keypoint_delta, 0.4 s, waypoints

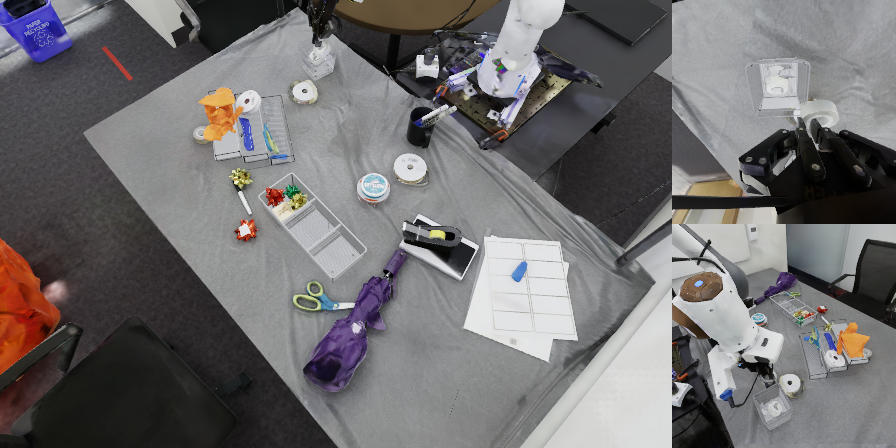R -60 968 1134, -20 97 -15, 53 -3 -85, 15. Camera 1129, 0 89 45, 100 0 0

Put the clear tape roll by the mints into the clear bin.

R484495532501498489486500515
